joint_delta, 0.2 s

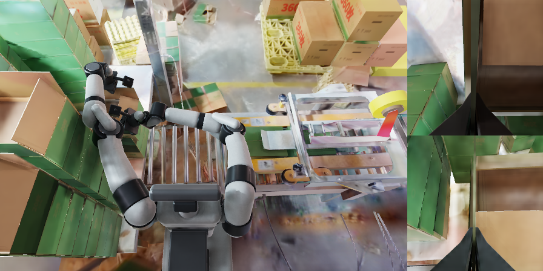R joints -68 -2 -62 -92 61 43 -10, 359 322 359, 3 80 -60, 100 -3 1, 2. L joints -92 28 -94 -24 17 -16 -79, 547 392 363, 4 14 -99, -100 3 -4, 2. Camera -151 -49 1250, 47 1 -88, 1 -100 0

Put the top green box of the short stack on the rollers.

R501500499500497495496498 L497503496496500502503498
